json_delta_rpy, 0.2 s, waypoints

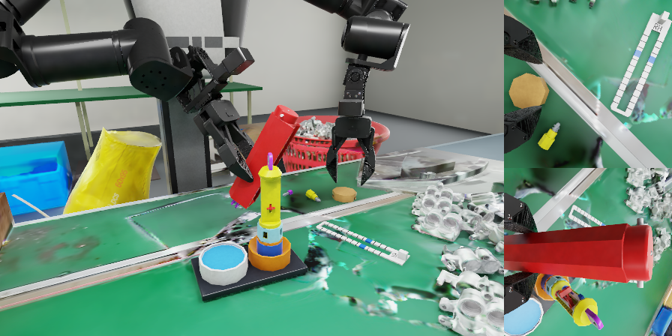R 312 26 139, 51 36 -78, 65 -75 8, 47. L 290 298 64, 9 -6 -99, -73 -68 -2, 56. Camera 835 -222 366, -85 39 -34, 42 91 -2

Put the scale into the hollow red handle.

{"right": {"position": {"x": -0.1, "y": 0.2, "z": 0.0}, "rotation": {"roll": 0.1, "pitch": 0.0, "yaw": 0.1}, "grip": 0.34}, "left": {"position": {"x": 27.4, "y": -9.3, "z": 3.1}, "rotation": {"roll": -1.1, "pitch": -2.5, "yaw": 9.5}, "grip": 0.44}}
